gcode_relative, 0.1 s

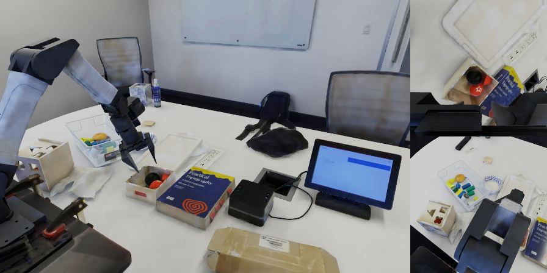R 422 -58 117, 27 -22 -94, 72 -60 35, 66. Camera -145 -630 615, 77 45 -44, 50 -86 0

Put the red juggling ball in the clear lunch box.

G91 G1 X-0.4 Y-1.1 Z-8.4 A0.1 B0.4 C0.0 S65.9
